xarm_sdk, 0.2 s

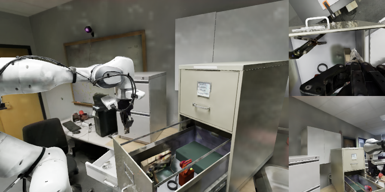R 298 -127 479, -3 2 -100, 51 86 0, 0. Camera -171 -547 806, 81 53 -24, 54 -84 -4
arm.set_servo_cartesian([297.6, -126.6, 479.4, 179.9, -2.0, 149.4])
arm.set_gripper_position(4)

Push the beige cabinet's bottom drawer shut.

arm.set_servo_cartesian([239.2, -172.6, 485.1, 180.2, 0.0, 138.0])
arm.set_gripper_position(9)
